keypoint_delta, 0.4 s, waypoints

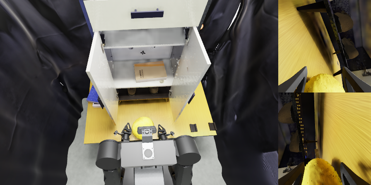R 158 1388 398, -24 23 94, 6 97 -22, 56. L -128 1344 405, 7 12 99, 37 -93 9, 55. Camera 1449, -2 88 48, 100 2 0

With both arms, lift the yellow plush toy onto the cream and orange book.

R500500500500496501500504499 L500531482488518505533533482
